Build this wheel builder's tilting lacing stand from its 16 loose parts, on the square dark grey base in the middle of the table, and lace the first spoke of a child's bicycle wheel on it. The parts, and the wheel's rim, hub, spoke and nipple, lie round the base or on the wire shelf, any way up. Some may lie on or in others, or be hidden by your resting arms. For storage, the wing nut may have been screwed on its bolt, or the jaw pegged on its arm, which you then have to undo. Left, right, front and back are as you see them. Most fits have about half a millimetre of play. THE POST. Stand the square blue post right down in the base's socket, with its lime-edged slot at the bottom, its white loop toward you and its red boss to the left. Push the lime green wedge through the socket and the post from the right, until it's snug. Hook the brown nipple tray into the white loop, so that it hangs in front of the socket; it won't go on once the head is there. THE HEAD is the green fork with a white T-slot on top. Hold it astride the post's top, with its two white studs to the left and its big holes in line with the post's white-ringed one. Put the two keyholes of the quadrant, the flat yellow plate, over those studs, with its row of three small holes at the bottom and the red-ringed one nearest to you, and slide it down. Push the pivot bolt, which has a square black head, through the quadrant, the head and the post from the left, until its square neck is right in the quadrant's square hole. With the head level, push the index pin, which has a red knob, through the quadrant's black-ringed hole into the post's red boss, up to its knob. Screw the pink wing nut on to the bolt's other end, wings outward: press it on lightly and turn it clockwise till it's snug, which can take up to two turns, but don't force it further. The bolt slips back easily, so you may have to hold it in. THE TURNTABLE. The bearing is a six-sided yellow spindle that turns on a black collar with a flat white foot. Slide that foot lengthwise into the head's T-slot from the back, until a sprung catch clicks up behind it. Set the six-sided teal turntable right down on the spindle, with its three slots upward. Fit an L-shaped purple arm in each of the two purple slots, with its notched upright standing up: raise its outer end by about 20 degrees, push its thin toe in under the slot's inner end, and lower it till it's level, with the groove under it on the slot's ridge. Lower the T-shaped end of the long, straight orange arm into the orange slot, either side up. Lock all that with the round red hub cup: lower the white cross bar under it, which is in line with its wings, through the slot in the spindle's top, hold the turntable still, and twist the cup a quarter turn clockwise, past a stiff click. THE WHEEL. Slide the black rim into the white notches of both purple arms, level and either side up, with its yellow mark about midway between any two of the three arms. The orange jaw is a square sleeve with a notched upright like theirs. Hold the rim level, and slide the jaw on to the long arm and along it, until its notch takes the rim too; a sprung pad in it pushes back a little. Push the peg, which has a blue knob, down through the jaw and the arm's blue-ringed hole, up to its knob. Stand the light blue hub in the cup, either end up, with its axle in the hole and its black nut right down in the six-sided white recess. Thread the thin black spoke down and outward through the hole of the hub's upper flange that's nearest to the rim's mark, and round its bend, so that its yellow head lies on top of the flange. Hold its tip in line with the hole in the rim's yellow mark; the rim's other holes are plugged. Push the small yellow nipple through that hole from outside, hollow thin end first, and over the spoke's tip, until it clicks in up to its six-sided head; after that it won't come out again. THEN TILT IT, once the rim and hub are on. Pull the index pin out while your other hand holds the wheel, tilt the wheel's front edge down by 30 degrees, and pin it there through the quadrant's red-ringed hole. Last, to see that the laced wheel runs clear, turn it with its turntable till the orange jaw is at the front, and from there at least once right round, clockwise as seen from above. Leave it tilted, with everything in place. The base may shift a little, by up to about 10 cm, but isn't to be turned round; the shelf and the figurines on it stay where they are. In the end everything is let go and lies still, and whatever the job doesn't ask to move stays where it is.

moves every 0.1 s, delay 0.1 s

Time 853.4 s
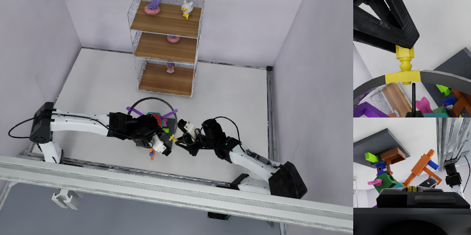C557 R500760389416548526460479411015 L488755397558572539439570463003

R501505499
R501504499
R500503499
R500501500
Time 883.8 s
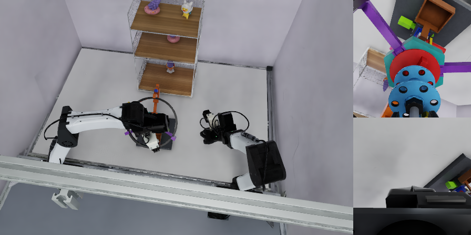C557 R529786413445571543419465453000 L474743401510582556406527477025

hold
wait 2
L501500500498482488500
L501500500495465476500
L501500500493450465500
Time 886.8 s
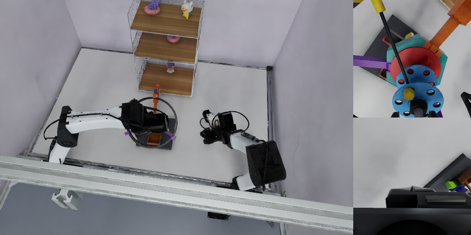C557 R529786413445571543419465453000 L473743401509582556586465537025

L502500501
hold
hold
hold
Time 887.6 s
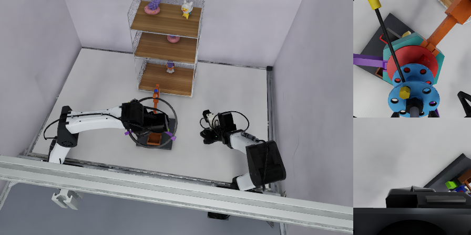C557 R529786413445571543419465453000 L474743401510582556585464538019

L499500500500500501487
L499500500500500501492
L499500500500501501492
L500500500500500501492
L500500500502515511492
L500500500504530521492
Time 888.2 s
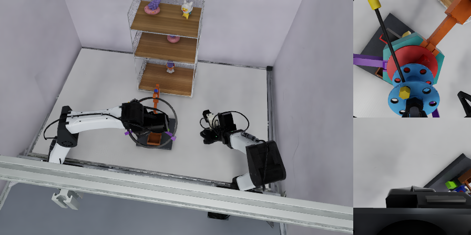C557 R529786413445571543419465453000 L474743401510582556586464536008

L500500500506543530492
L501500500507550534492
L501500500508553537492
L501500500508554538492
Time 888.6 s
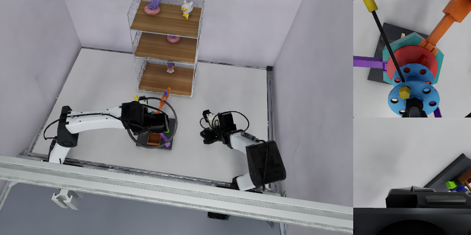C557 R529786413445571543419465453000 L474743401510583555599486503008

L501500500508555538492
L501500501508556538492
L502500501508556538492
L502500501508556538492
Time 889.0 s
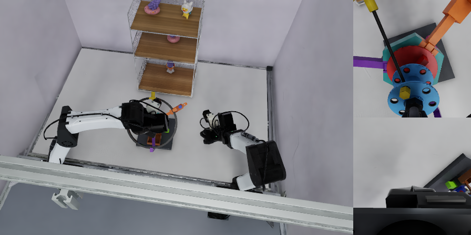C557 R529786413445571543419465453000 L473743401510583555587520454008

L502500500508556538492
L502500500508556538492
L502500500508556538492
L503500500508556538492
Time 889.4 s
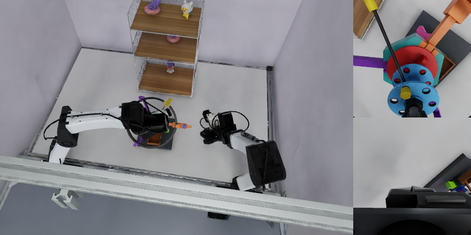C557 R529786413445571543419465453000 L473743401509583555534550420008

L503500500508556538492
L503500500508556538492
L503501500508555538492
L503501500507555537492
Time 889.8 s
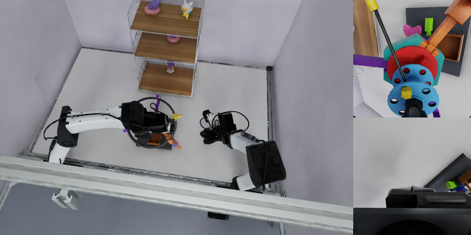C557 R529786413445571543419465453000 L473743401508582556480556420008

L503501499507555537492
L503501499507556538492
L503501499507556538492
L503501499507556538492
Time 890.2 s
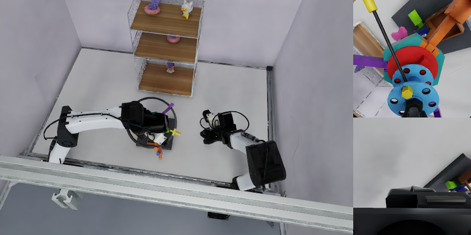C557 R529786413445571543419465453000 L473743401508582557421540453008

L503502499505541528492
L503502499503526517492
L503502498501514509492
L503502498500507504492
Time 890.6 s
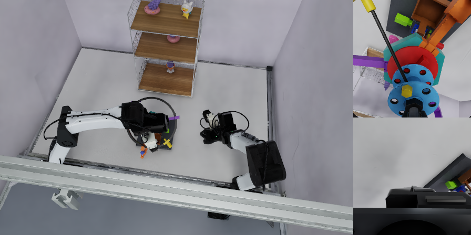C557 R529786413445571543419465453000 L473743401508582557404523482008

L503502498499504502492
L503502498
L503502498
L502502498
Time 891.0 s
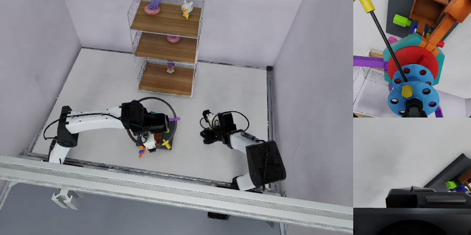C557 R529786413445571543419465453000 L473743401508582557403520486008

L502502499
L502502498
L502502498
L502501499
L502501498
L502501498
L502501499
L502501499
L502501499
L502501499
L502501499
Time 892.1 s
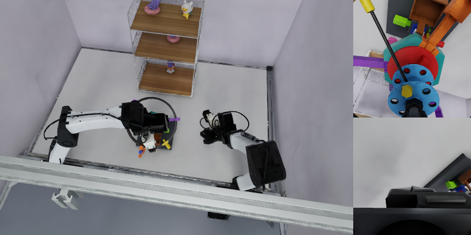C557 R529786413445571543419465453000 L473743401508582557403519486008

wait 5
L501501499500500499522
L501501499500500499522
L500501500500500500519
L496500502
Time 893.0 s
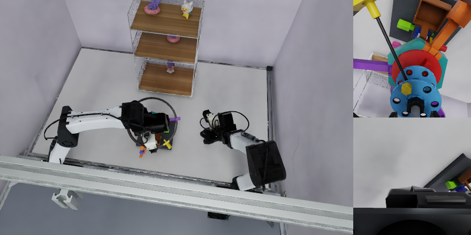C557 R529786413445571543419465453000 L475743400511583555403521486028

L494500503502499503500
L495500503502499503500
L495500503502499503500
L495500503502499502500
L496499503502499502500
L497499502
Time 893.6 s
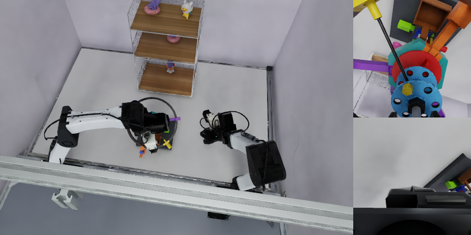C557 R529786413445571543419465453000 L475743400510583555403521486029

L498500502
hold
hold
hold
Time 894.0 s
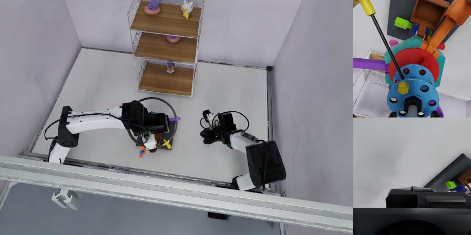C557 R529786413445571543419465453000 L474743401509582556403520486029

hold
R486502506499504505500 L499493495
R472505512498507510500 L497487491501501499500
R462506517498509513500 L496483487
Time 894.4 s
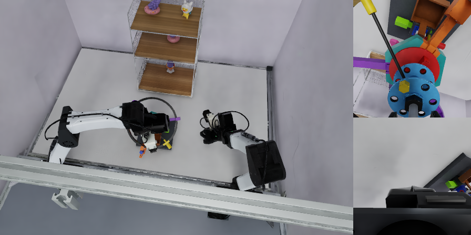C557 R526787414443571543419462455000 L474742400510582556403521486029

R456504518499512516500 L495481485501503497500
R456498520500514519500 L496479485501504494500
R461494520502514518500 L496481488501504494500
R463493516501514518500 L495482492501502494500
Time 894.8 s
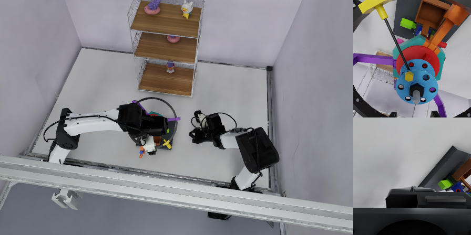C557 R514791416438566542422451462000 L474739396512581557403522489029

R466492513501513516500 L495483497501501494500
R469492510501511514500 L495487500500500495500
R473493509501509512500 L495490500500500496500
R479492510501508510500 L495491500500500497500
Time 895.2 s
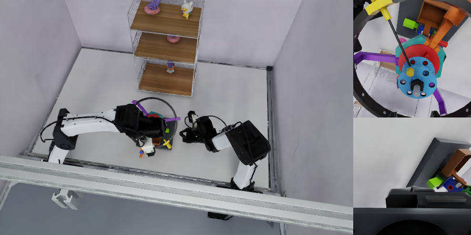C557 R503791417433559545426440469000 L474737394515581557403524491029

R482491510502506508500 L496491500500500497500
R485491510503505505500 L497490500500500496500
R487492508503503503500 L498493500500500497500
R487494505503502502500 L500497500
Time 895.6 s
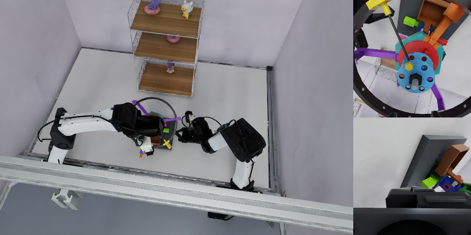C557 R499791418432556547428436473000 L473735395516580557404526491029

R488496504503502501500 L502501500
R489497504 L503504500
R491497504502501501500 L502504500
R494496505502502501500 L502504500
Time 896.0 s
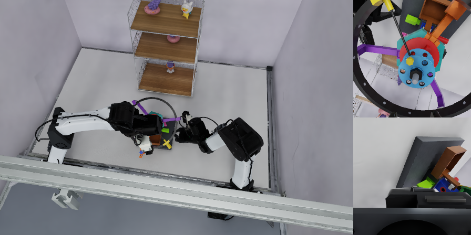C557 R496791417432556547428436473000 L473733395518580557404528491029

R496496505503502501500 L501504500
R497496503 L501504500
R498497504 L501504500
R498497504 L501503500
R497496503 L501503500
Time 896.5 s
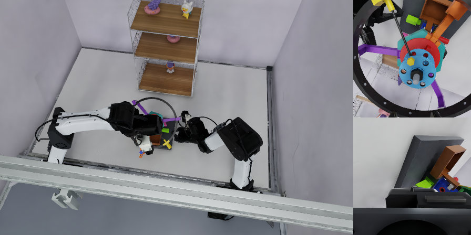C557 R495791418432556547428436473000 L473733395518580557405528491029

R498497503 L501503500
R498497502 L501503500
R500498502 L501503500
hold
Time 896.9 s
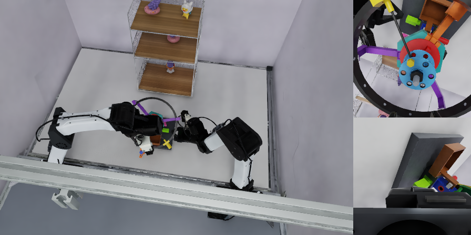C557 R494790419432554549429436472000 L473734395518580557404528491029

hold
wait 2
R499501500
R497501500
R495501501
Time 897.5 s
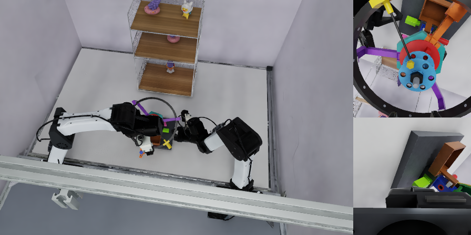C557 R494790419432554550428436472000 L473734395517580557404527491029

R493500501
R493499501
R493499501
R493497500500499501500
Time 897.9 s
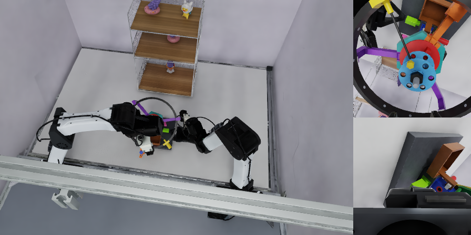C557 R492790419432554549429436472000 L473734395517580557404527491029

R492495500500498502500
R492493499501497503500
R490490499502496503500
R488488499502496504500
R486486499503495505500
R484484499503495506500
R482482498504494506500
R481480498504493507500
R479478498505492508500
R477476497505492509500
R475474497506491509500
R473472497506490510500
R472470497507490511500
R472470497507490511500
R472470497507490510500
R472471497506490510500
R472470497506490511500
R472470497506490510500
R472470497507490510500
R472471497506490510500
R472470497506490511500
R472470497507490510500
R472470497507490510500
R470468496507489511500
R468465495508488512500
R467463495508487513500
R465461494509487514500
R463459494509486515500
R462457493509485515500
R461455493510485516500
R459453492510484517500
R459453492510484516500
R460454492510484516500
R460454492510485516500
R460454492510484516500
R460454492510484516500
R460454492510485516500
R460454492510484516500
R460454492510484516500
R460454492510484516500
R460454492510485516500
R460454492510484516500
R460454492510484516500
R458452491510484517500
R456449490511483518500
R454448490511482519500
R453446489512481519500
R453446489512481519500
R452444488512481520500
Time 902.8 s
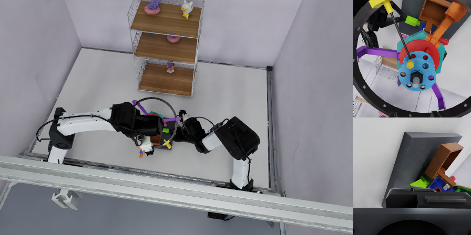C557 R492790419432554549429435472000 L473734395517580557404527491029

R452444488512481520500
R452444488512481520500
R452444488512481520500
R452444488512481520500
R452444488512480520500
R452444488512481520500
R452444488512481520500
R452444488512480520500
R452444488512480520500
R452444488512480520500
R452444488512480520500
R452444488512481520500
R452444488512480520500
R500500500500500500500
hold
R499499499
R498498498
R512499493500496500500 L494501506493499497511
R526501488499494500500 L489503512487497495511
R530501485499493499500 L488503512485497494507
R539497484498493499500 L487499514484497490500
